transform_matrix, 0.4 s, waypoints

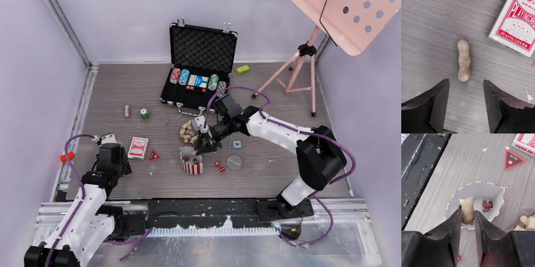R 211 -4 149, -26 85 -45, 96 28 -3, 18. L 212 297 62, 63 16 -76, 23 -97 -1, 44. Camera -154 18 955, 47 -4 -88, -10 -99 0
right matrix: -0.104 0.960 -0.259 0.211 0.439 0.278 0.854 -0.004 0.892 -0.025 -0.450 0.149; gripper: 0.018
left matrix: 0.741 0.228 0.632 0.212 0.165 -0.974 0.158 0.297 0.651 -0.013 -0.759 0.062; gripper: 0.044

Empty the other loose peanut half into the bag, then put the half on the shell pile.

right matrix: 0.310 0.918 -0.248 0.212 0.532 0.049 0.845 -0.004 0.788 -0.394 -0.473 0.151; gripper: 0.015
left matrix: 0.739 0.228 0.634 0.212 0.165 -0.974 0.158 0.297 0.653 -0.012 -0.757 0.063
